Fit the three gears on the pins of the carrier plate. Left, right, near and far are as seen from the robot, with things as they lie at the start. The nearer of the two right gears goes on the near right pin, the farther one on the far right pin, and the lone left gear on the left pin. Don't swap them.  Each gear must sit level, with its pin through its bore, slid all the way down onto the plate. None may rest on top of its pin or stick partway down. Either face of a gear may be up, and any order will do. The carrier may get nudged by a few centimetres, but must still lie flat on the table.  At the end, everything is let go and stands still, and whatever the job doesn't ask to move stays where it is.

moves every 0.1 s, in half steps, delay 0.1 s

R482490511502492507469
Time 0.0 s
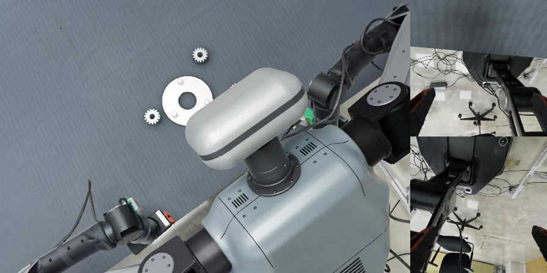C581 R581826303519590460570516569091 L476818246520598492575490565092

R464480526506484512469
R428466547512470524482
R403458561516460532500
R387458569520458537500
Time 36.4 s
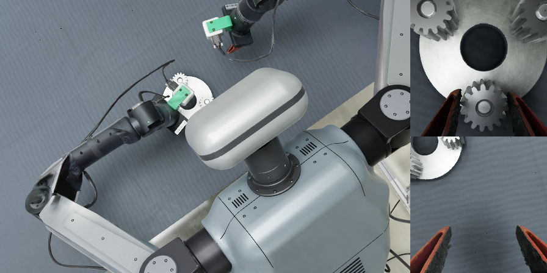C581 R515814372467594491471499596060 L483834326523594526576500435042

L500506497
L500506497
L500506497
L501504498
L501504498
L501504498
L500504497
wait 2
L501504498500500500520
L500504500500500500520
L500502497498500499515
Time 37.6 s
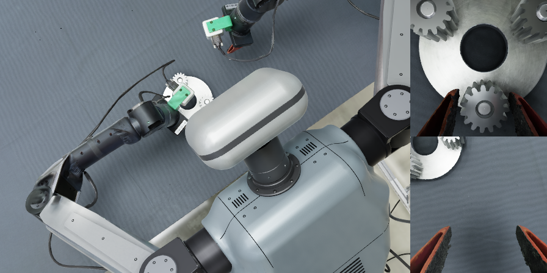C581 R515814372467594491471499596060 L484834326523594527576500435053

L497496500
L497496500
hold
hold
L499476502
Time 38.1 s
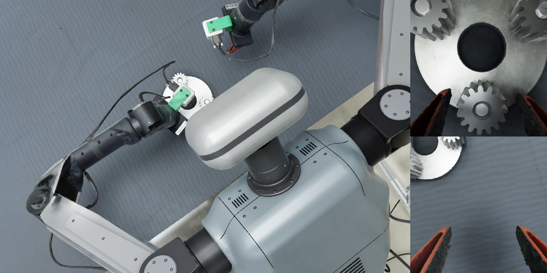C581 R515814372467594491471499596060 L484835326523594526576499435061

L499456502
L490422497
L481404489
L450418470
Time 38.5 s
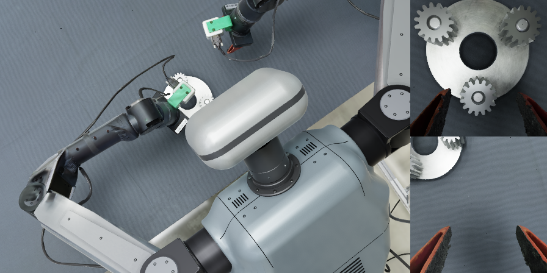C581 R515814372467594491471499596060 L484824325525593526576498435061

L424442454
L414468444
L419478448
L443486463
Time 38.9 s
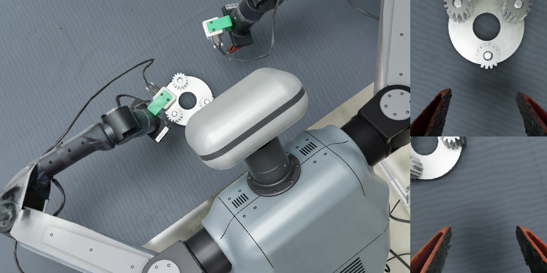C581 R515814372467594491471499596060 L472814317524594526575499434061

L462492474
L484496488
L494498495
hold
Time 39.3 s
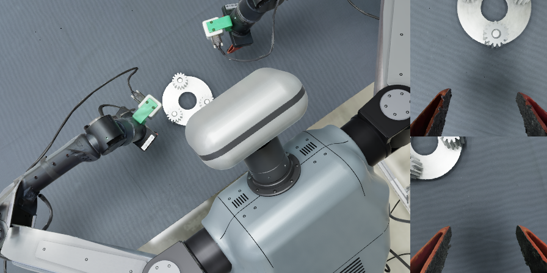C581 R515814372467594491471499596060 L466813313523594526576499435061

hold
hold
hold
hold
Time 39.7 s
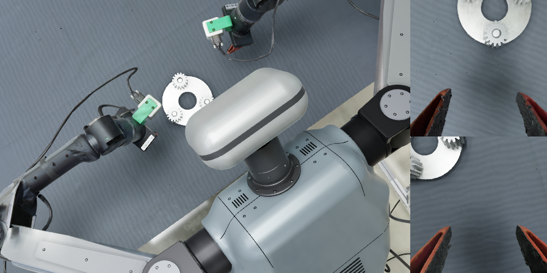C581 R515814372467594491471499596060 L465812313523594526576499435061

hold
hold
hold
hold
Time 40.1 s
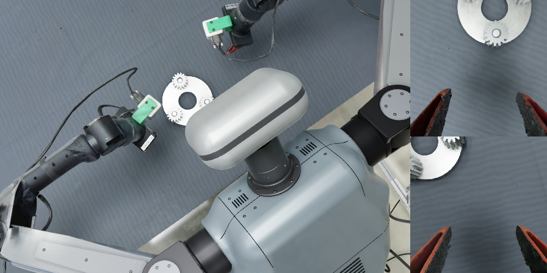C581 R515814372467594491471499596060 L465812313523594526576499435061

hold
hold
hold
hold
